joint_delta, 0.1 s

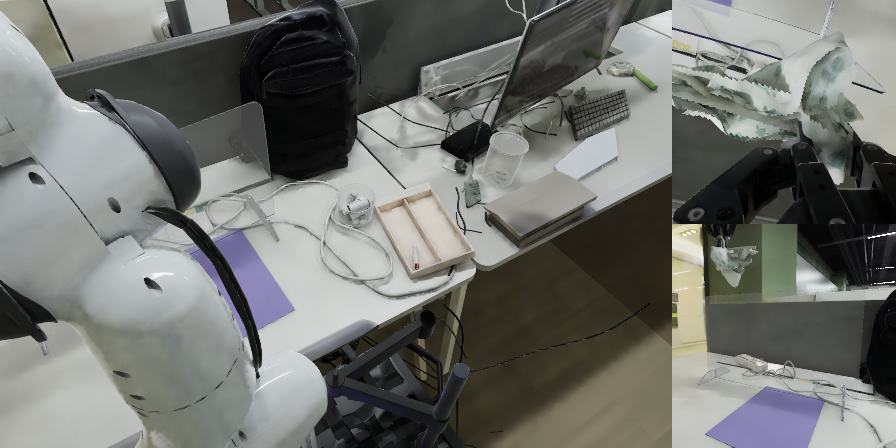R joints 9 5 11 -79 0 97 2, 596 213 598, 20 8 -98, -31 95 1, 26. Camera -211 -25 981, 58 -33 -75, -50 -87 0

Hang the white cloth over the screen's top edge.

R500486499463503524500474
